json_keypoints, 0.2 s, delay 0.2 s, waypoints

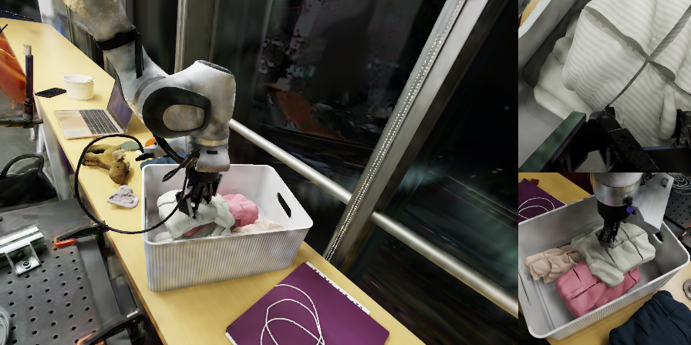R 538 21 120, 0 -2 -100, 88 47 -1, 46. Camera 292 -411 548, 60 63 -49, 78 -58 21
{"arm": {"points": [538.1, 23.4, 239.8, 508.8, 6.0, 120.1, 566.8, 36.9, 119.5]}}

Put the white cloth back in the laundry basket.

{"arm": {"points": [533.7, 24.0, 226.3, 521.6, 16.9, 106.4, 544.9, 30.0, 106.2]}}
